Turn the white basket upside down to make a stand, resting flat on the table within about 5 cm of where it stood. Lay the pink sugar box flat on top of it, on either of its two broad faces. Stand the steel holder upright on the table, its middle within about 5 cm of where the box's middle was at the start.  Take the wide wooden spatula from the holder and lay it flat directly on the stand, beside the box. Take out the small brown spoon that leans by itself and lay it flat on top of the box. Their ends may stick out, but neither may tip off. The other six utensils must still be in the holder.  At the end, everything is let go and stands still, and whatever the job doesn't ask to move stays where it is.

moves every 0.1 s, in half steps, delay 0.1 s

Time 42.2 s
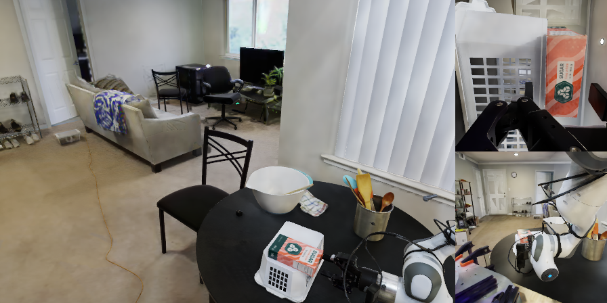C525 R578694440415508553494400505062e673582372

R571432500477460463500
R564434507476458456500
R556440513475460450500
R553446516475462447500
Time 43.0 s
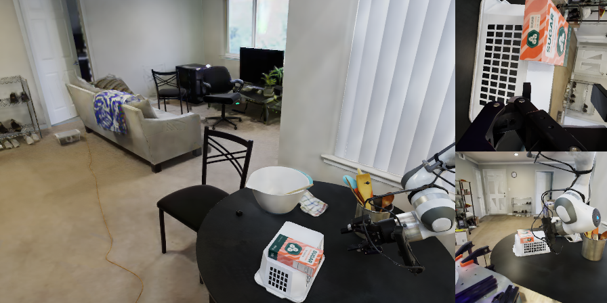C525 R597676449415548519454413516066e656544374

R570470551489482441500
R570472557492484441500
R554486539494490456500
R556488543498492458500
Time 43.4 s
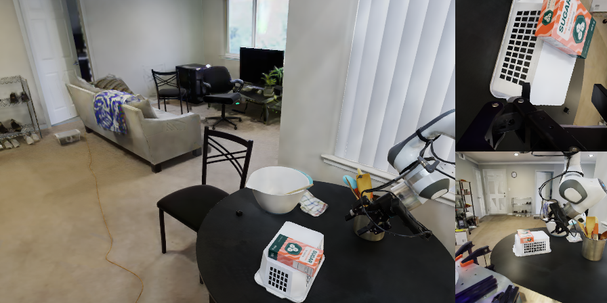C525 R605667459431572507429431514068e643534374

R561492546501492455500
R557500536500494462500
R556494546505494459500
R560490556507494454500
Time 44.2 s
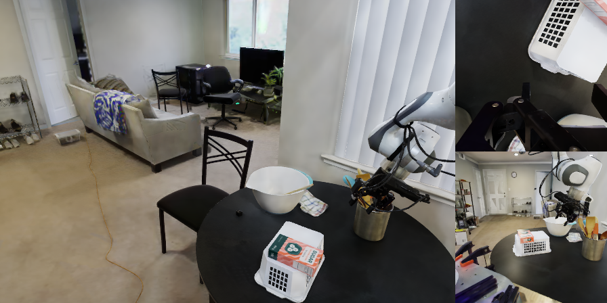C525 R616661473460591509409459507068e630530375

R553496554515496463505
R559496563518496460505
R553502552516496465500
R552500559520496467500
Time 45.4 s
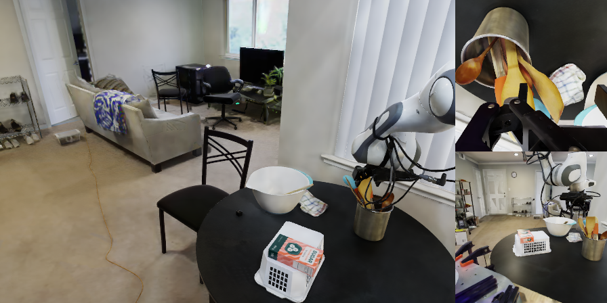C525 R633653500501591541400502498073e618533378

R542528569529490478505
R540530569529488480505
R541530568529488480500
R535532551521488484500
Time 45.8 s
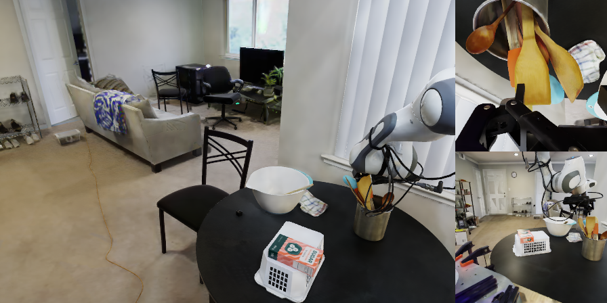C525 R637652509508584554401511498078e618539382

R529534546518488487500
R524534541518488489500
R523532540517488491500
R523534534514488491500
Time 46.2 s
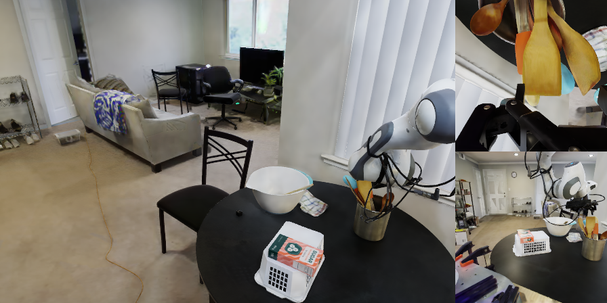C525 R639653516511577563401516497078e619545385

R523534532514488491500
R520532529512490492500
R518530528512490492500
R518530528512490492500
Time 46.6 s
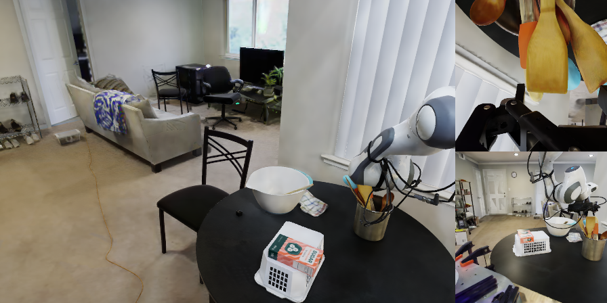C525 R641655519511574567402518496078e621549387

R518528522510490493500
R516528515508492494500
R515526511505492494500
R513524507504492496500
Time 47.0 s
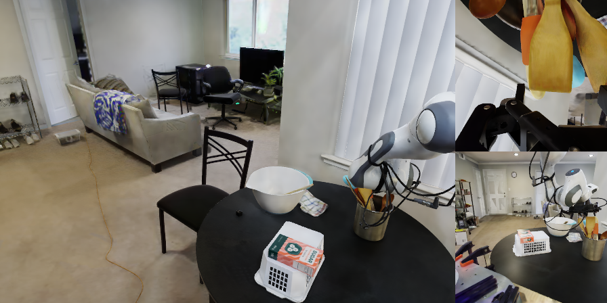C525 R642656521511571570402519495078e623552388

R512522505503492494500
R513522504503494494500
R513520504501496496500
R509516502
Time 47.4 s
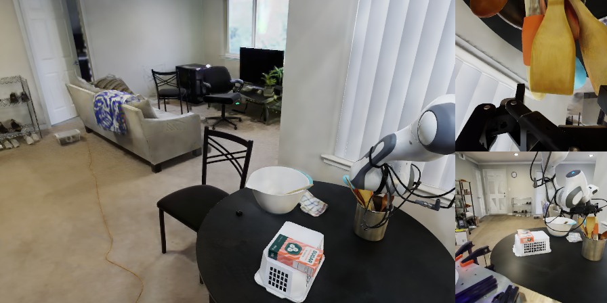C525 R642657522510570571402521493078e624553388

R500508503
hold
R496496502
R497496500
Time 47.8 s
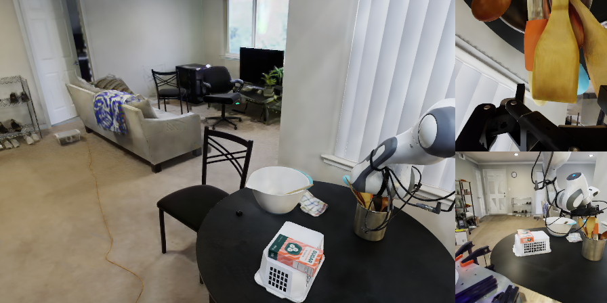C525 R643659522510570571403522493078e626556389

hold
R498500496
R500500494
R500500494
R500500494
R500500494
R500500494
R500500494
R500500494
R498500496
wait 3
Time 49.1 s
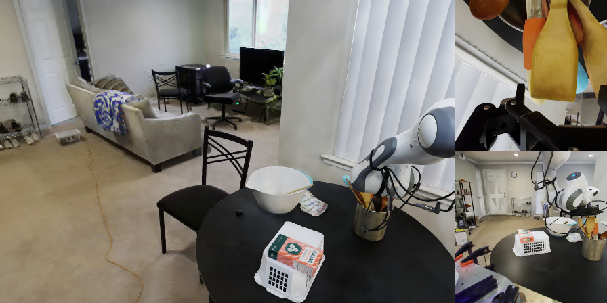C525 R643659522510570571403522492078e625555389

R503498497
R503498497
hold
hold
hold
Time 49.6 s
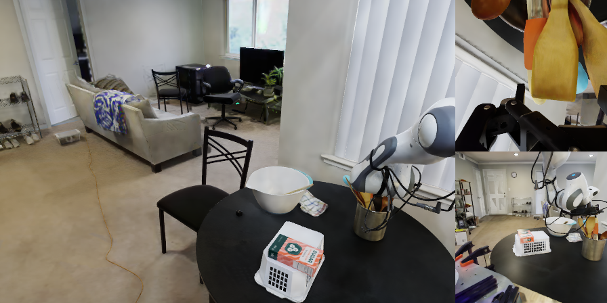C525 R643658522510570571403522492078e625555389

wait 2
R502510513503504500500
R504520525504510498500
R504532539506512497500
R502544554508514497500
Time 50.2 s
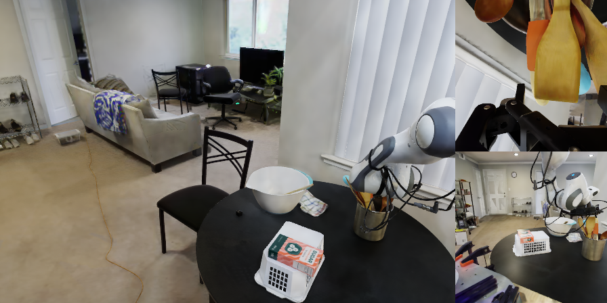C525 R644659522513570571403522495078e623556389

R498550561507510498500
R501552561507504498500
R504544555506502500500
R509534549
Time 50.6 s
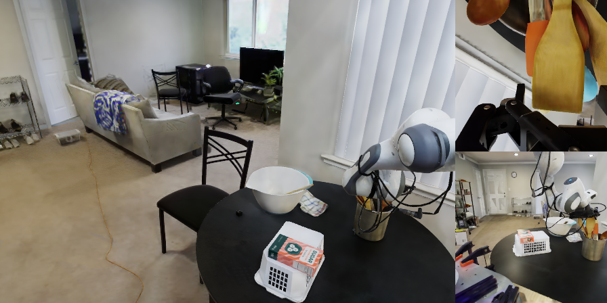C525 R644664527517569571403524500078e617564392

R509524538
R504518531
R500516524504500501493
R499516518504500501493
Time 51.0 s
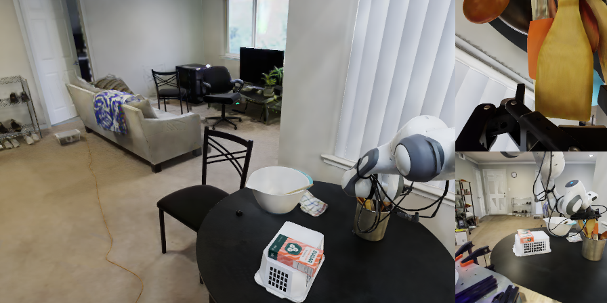C525 R645665530517568571403524500076e617569392

R499516516504500501460
R501516514504500501460
R501512514504500501460
R502506513501500501460
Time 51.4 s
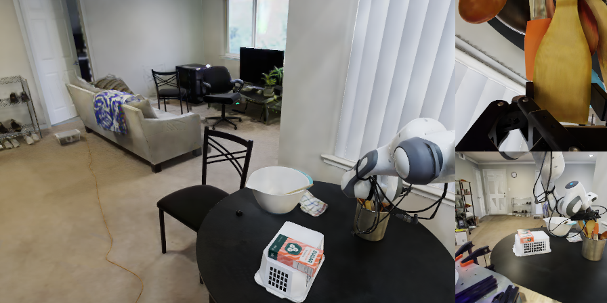C525 R645666530517568572403524500061e617571393

R503506508501500501460
R502504504501500501460
hold
hold
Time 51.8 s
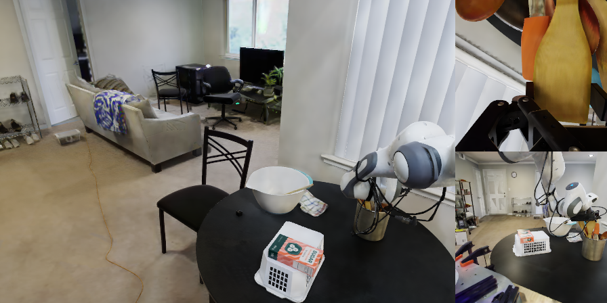C525 R645667532517567572403524501061e618573393

hold
R498502496
R498484496
R497466494
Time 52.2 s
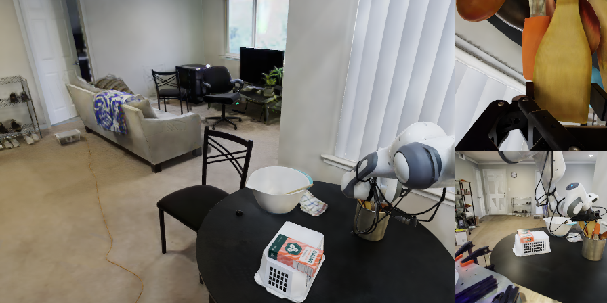C525 R645667532517567573403523501061e618573393

R496424496
R496382496
R495348493
R495334485
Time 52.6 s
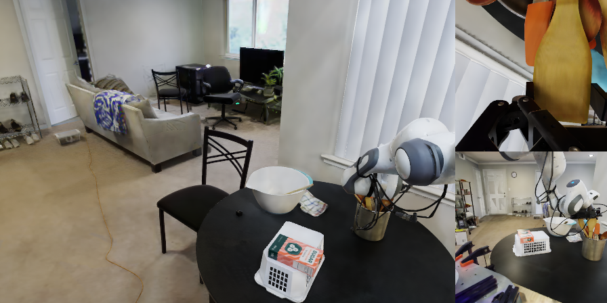C525 R645660534517565574403523502061e618569392

R495332476493498499490
R495338470491500498490
R494344465491500498490
R494348465493500499490e488374445
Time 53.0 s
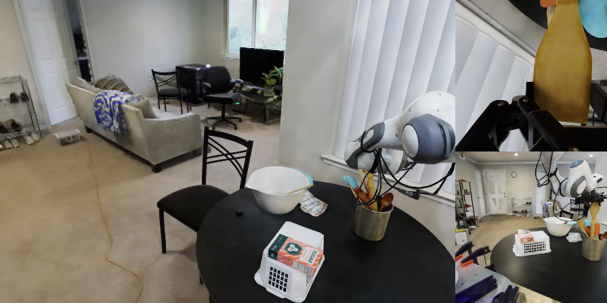C525 R645634536516565574403523502061e617553388

R485376451491510513490e488382442
R479402437488520527490
R467442421487530537490
R451468409487532540490
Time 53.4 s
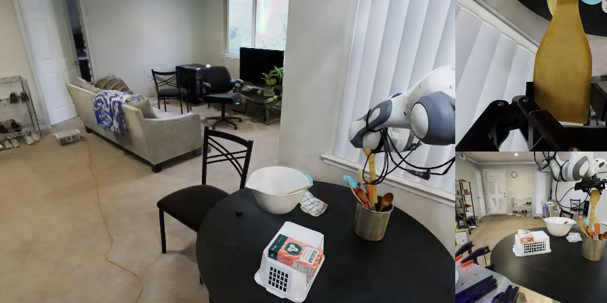C525 R643619533514569571401513507061e615541383

R441492402488534543490
R438506399488536546490
R444514399486538544490
R448516400486538544490
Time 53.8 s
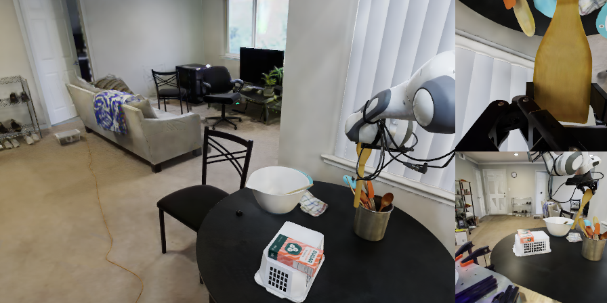C525 R634620525510574567402494521061e611534378

R452516401486540544490
R452518404486540544490
R454520406485540543490
R454522408486540542490
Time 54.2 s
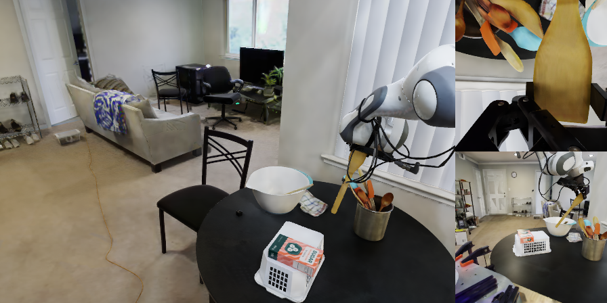C525 R626626515505580560412475540061e608530375

R454524411486542542490
R455526413486542542490
R455528413483542542490
R456530415483542542490
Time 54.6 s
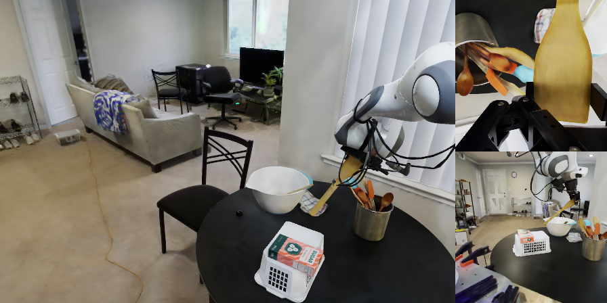C525 R618634506500584554428462558061e605527372

R454530417483542542490
R453532418483542539490
R451534420483542539490
R452534423482544538490e505474477
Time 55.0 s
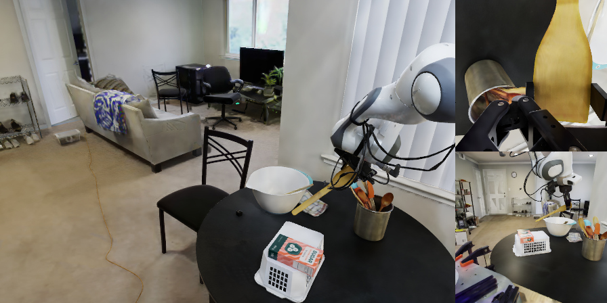C525 R611643496493588547452456576061e604526371

R456532427482542538490
R463526434483538533490
R474516443486532527490
R486502457489522520490
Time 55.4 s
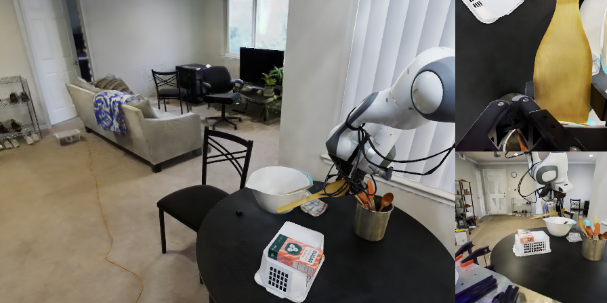C525 R604651488487590541474457586061e603527371

R489498462492520517490
R490496466494518516490
R492498465492516514490
R492498468493516513490
